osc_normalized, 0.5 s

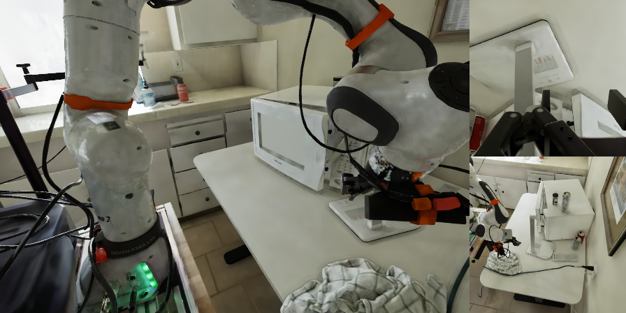R 506 -187 178, 33 46 -83, -81 59 1, 62. Camera 57 -472 518, 36 83 -42, 90 -43 -9

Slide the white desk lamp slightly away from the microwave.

[0.376, -0.008, -0.280, 0.032, -0.042, 0.450, -0.44]
